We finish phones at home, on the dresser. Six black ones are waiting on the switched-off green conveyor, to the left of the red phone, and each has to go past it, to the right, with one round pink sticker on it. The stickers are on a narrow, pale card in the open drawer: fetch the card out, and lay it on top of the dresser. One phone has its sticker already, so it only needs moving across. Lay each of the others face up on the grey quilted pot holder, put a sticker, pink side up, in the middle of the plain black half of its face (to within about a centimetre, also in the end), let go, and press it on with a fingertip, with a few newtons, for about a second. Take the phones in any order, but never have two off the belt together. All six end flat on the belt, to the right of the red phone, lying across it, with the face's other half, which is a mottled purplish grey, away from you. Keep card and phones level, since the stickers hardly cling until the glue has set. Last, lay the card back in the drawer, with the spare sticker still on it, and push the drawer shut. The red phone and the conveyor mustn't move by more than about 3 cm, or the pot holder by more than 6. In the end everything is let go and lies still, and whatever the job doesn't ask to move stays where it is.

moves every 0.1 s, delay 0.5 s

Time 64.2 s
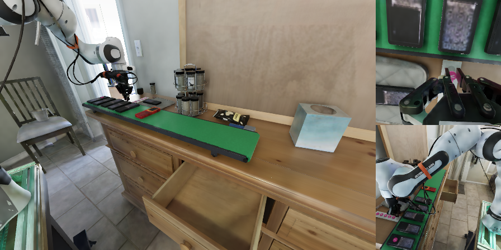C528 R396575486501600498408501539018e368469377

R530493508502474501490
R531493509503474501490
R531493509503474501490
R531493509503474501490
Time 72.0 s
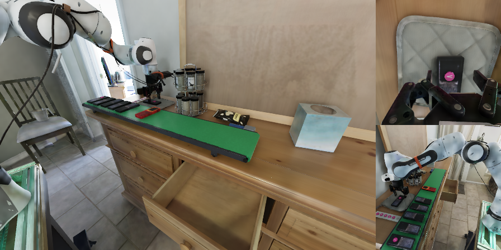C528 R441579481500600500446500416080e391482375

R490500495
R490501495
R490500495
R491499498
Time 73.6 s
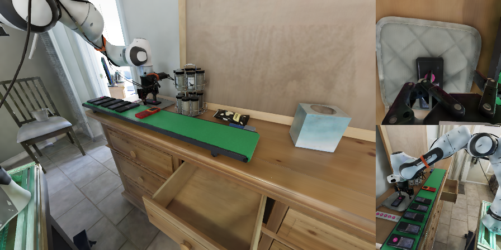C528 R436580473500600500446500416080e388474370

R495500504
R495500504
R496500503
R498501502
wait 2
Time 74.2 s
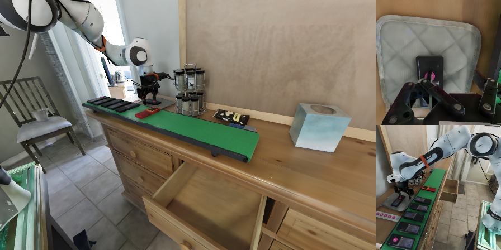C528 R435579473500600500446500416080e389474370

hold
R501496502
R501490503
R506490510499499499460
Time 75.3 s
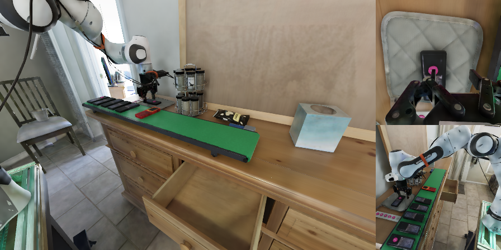C528 R435575476500600502446502416057e388474370

R512506511
R513507510
R512507508497499499500
R511507506497498499500
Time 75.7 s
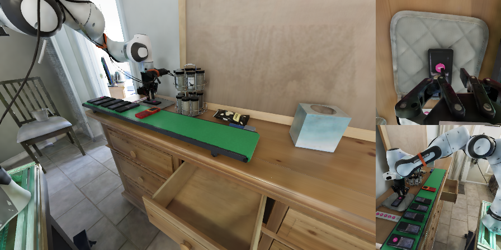C528 R436575479500600502445501416034e389477372

R510506503497498499500
R509504502497498498500
R508503501497498498500
R508503500497498498500
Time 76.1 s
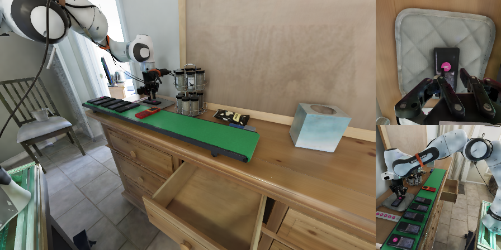C528 R437575482499600502445501417035e390480374

R507503501498498498500
R506502501
R505501501
R503499500
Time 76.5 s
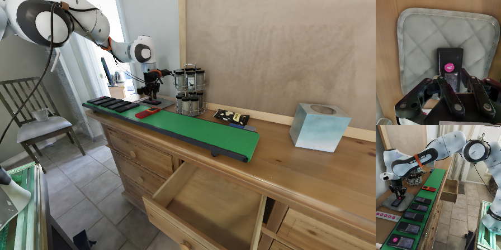C528 R438576483498600502444500417035e390482376

R501498500
hold
hold
hold
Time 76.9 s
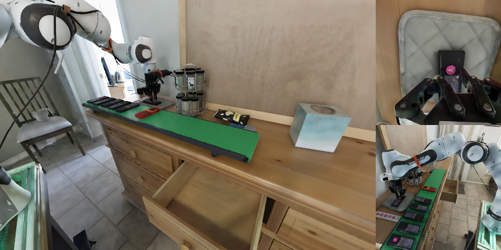C528 R439577483500600500445500416035e390484377

hold
hold
hold
hold
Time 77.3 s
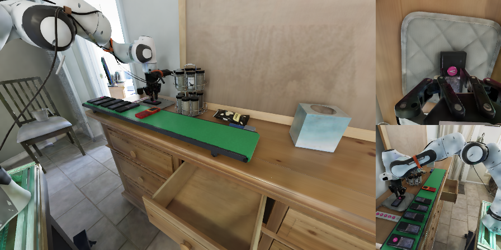C528 R440577484500600500446500416035e390484377

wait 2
R499503498
R498506498
R498508498
R499509499
R500508500
R501506501
R501505501
R501504501
R501503502
R502502502
R502502501
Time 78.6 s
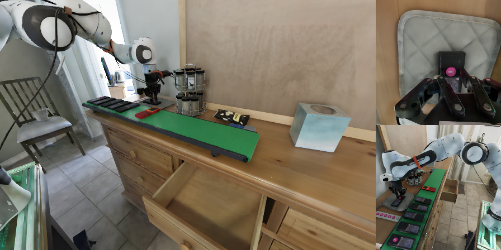C528 R439578483500600499446499416035e390484377

hold
hold
hold
hold
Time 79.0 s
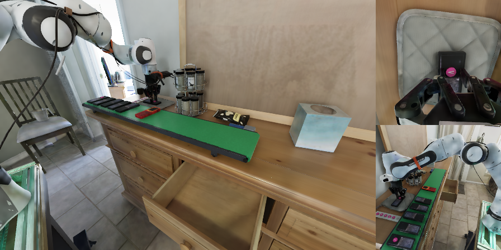C528 R439579483500600499446499416035e390485377

R500500499500500500466
R500500499500500500466
R500500499500500500469
R500501499500500500478
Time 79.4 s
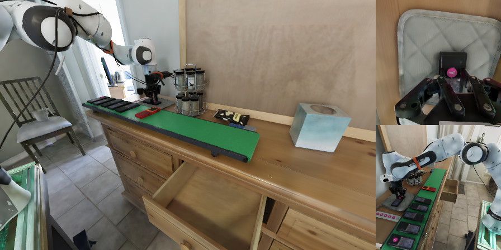C528 R440579483500600500446500416035e391485377

R500501499500500500482
R500501499500500500482
R499501499500500500482
hold
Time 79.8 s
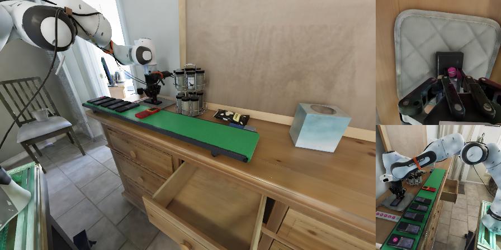C528 R440579484500600500446500416019e391485377

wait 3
R500496498
R500491498
R503490496
R505490495
R505489495
R503490496
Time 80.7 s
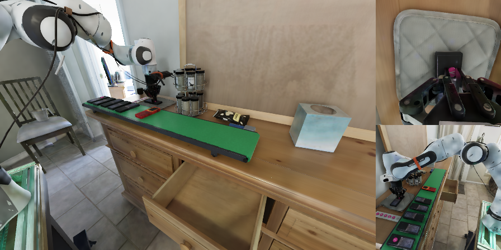C528 R440579483501600500446501416019e391484377

R500490498
R498490499
R498490500
R498490500
R498490500
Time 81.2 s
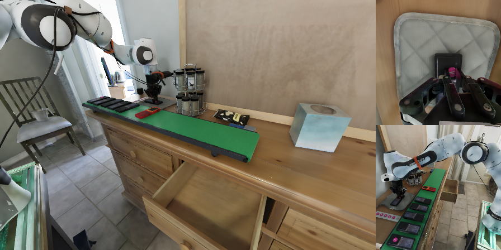C528 R442579482501600500445501416019e391484377

R497493499
R497496499
R498499499
hold
hold
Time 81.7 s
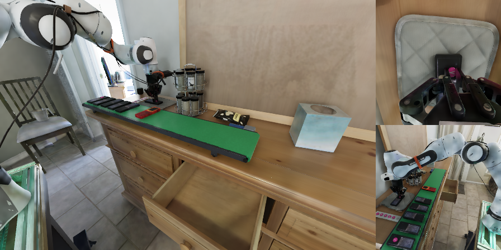C528 R442578482501600501445501416019e391484376

hold
hold
hold
R503501503
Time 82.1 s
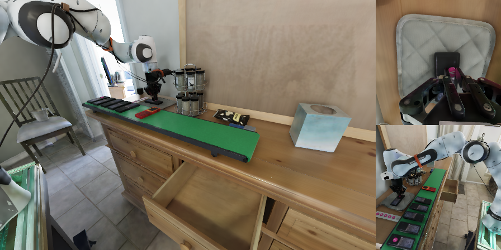C528 R441576482501600500446500416019e391483376

R505500505
R507500507
R508500508
R507501508
R506502508
R505503508
R505503507
R504502507
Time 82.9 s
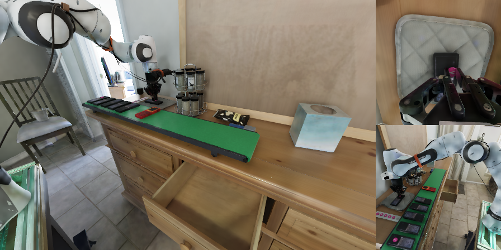C528 R442576482501600499446500416019e391483376

R503502507
R502501505
R500501504
R499500502
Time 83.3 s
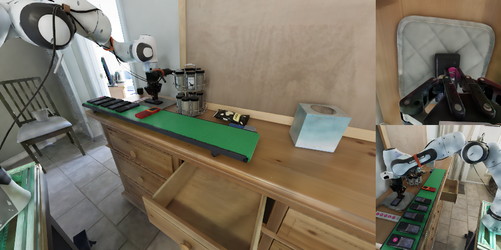C528 R442576482500600500446500416019e391484376

hold
hold
hold
hold
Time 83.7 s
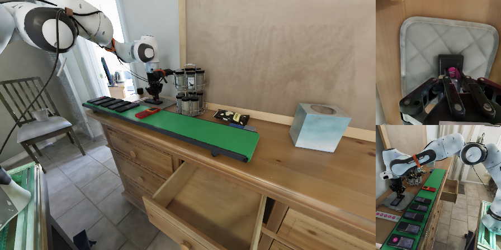C528 R444576483500600500446500416019e392486377

hold
hold
hold
hold
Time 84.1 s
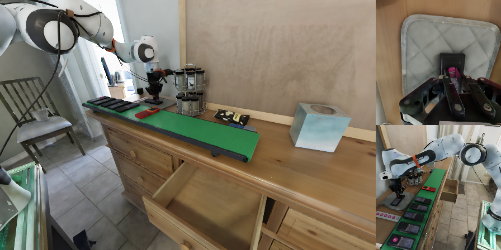C528 R444577484500600500446500416019e392486378

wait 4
R499501499
R498503499
R498505499
R498507499
R498508500
R499508500
R499507501
R500506502
R500505503
R500504503
R500504503
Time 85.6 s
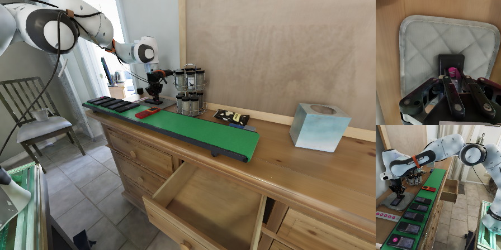C528 R443578483500600499446499416019e392486378

R500504503
R500504503
R501504503
R501503503501501500540
R501502502500501500540
R501500501500501500540
R500499501500501500540
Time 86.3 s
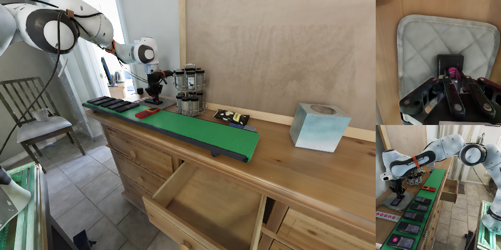C528 R443578483500600499447499416019e392486378

R500499502500501500540
R500499501500501500534
R500499501500501500525
R501499501500500500516
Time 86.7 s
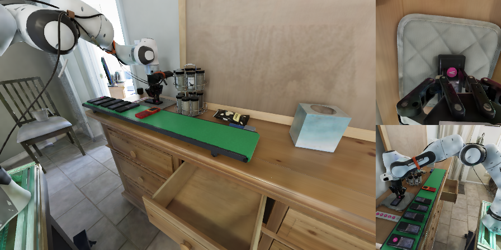C528 R443579483500600500446500416037e392487378

R501499501500500500507
hold
hold
hold
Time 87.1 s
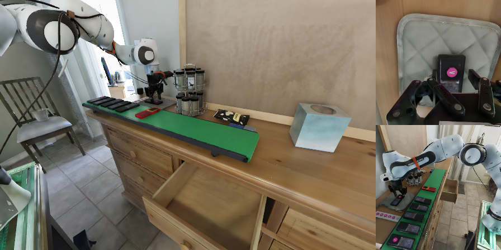C528 R443579483500600500446500416073e392487378

hold
hold
hold
hold
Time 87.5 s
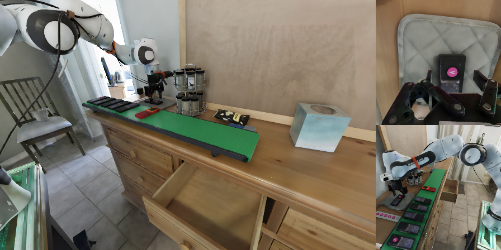C528 R443579484500600500446500416080e392487378

R497498493
R494496486
R491497481
R489498478
R489497476
R489497476
R491496479
R490496480
R490497481
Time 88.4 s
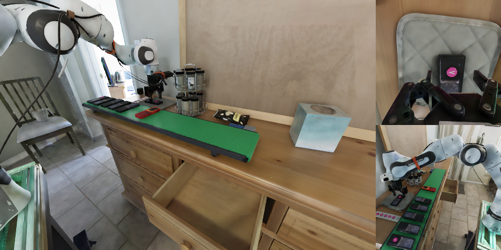C528 R442580483500600499446500416080e391486377

R489498481
R489498481
R491497483
R492496486
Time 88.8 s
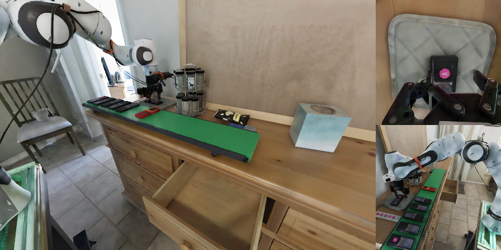C528 R441580480500600499446499416080e391483376

R494496488
R494496489
R494496490
R495496490
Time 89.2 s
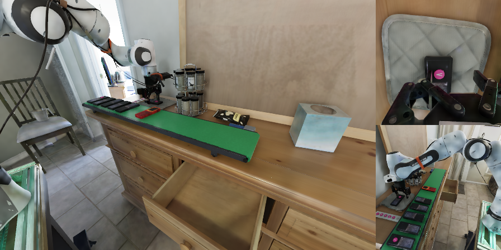C528 R440581477500600499446499416080e390480374

R494498490
R492501490
R491505493
R493507496
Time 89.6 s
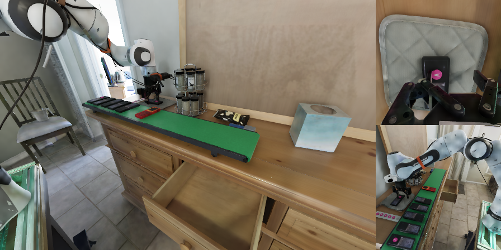C528 R440580477500600499446500416080e390479373

R496507499
R499504501
R502501502
R502500502
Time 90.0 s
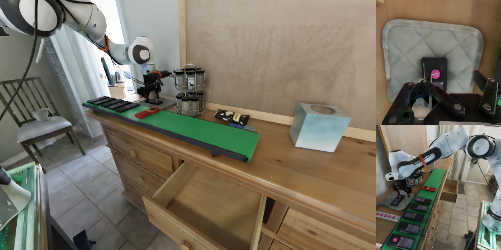C528 R439578474501600500446501416080e389476371

R502500503
R502500503
R502500503
R502500503
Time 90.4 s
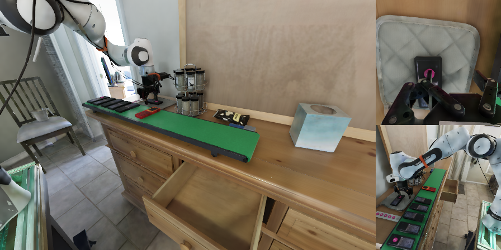C528 R438580474500600499446500416080e389475371

R502500503
R502500502
R501501502
R501501502
R501502501
R500502501
hold
R500503500
R499504499
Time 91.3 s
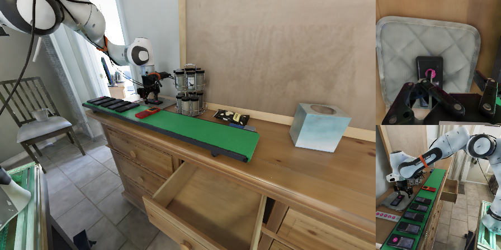C528 R438579474500600500446500416080e389475370

R499505499
R499506498
R499506499
R499506499
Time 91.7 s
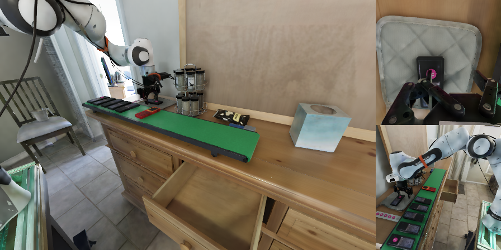C528 R438580474500600500446500416080e390476371

R499506499
R499505499
R499505499
R499505499
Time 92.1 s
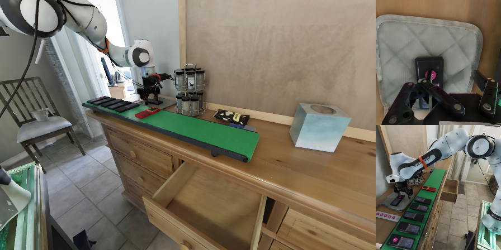C528 R438581474499600500446499416080e390477371

R499505499
R499505499
R499505498
R499505498
R499505497
R499505497
R499504497
R499504496
R499504496
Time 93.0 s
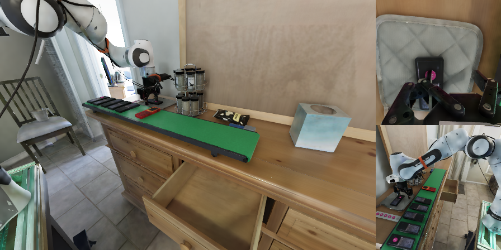C528 R438581475500600500446500416080e390477371

R499504496
R498504496
R498504496
R498504496
R498490496
R498476496
R499469502
R499462508
R500466517
R501474526
R501485532
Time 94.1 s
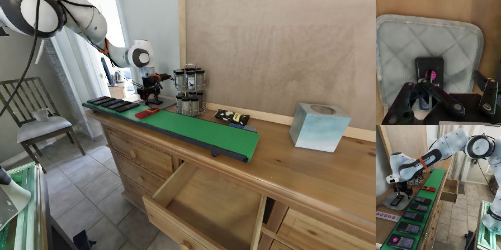C528 R438581475500600501446501416080e390477371

R503495534
R506498526
R508504518499501500508
R509505512499501500508
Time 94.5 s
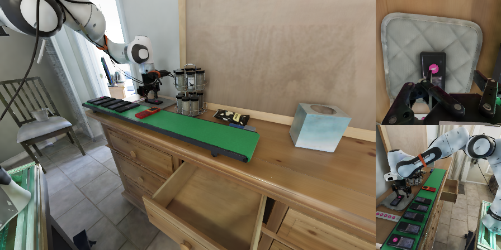C528 R437576478501600501447501415080e389477372

R509501506498501500506
R508500504
R507499503
R506498502
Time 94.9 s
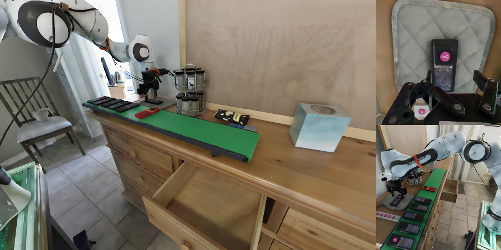C528 R436577486500600501447501415082e389483377

R506496501
R506496501
R506496501
R507497502
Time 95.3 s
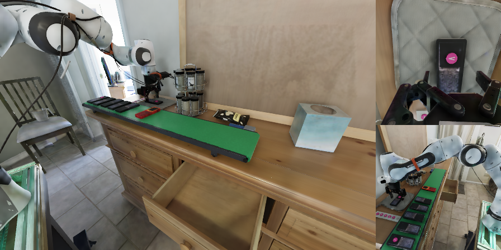C528 R436581488499600501446500416088e390487379

R507496502
R507493503
R507491503
R508489504
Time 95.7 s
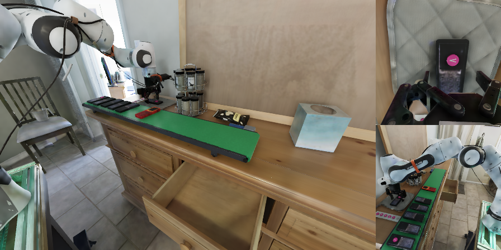C528 R436584487498600500447499415088e391489380

R508489504
R508489504
R506491503
R503494501
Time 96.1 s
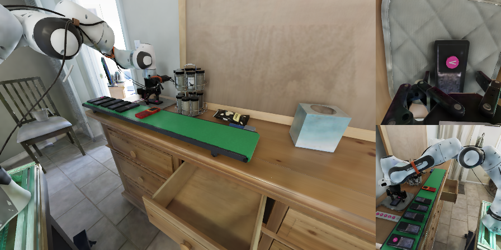C528 R436585487498600499447498415088e391490380

R500497499
R499499498
R499501498
R499501498
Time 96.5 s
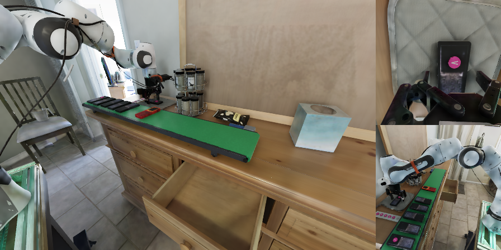C528 R438583488500600500446500416088e391490381

hold
hold
hold
hold
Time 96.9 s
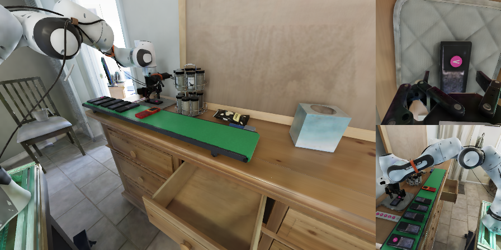C528 R438582488500600500446500416088e390490381

R500499500500500500464
R500499500500500500464
R500499500500500500467
R500499500500500500477
R500500499500500500487
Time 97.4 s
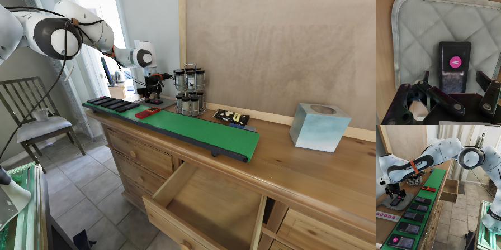C528 R438583488500600499446499416088e390490381

R500500499
hold
hold
hold
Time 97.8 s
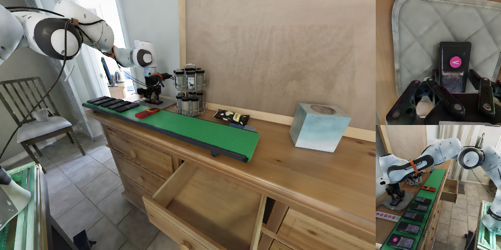C528 R438583488500600499446499416056e390490381

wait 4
R500500500500500500460
R500500500500500500460
R500500500500500500460
hold
hold
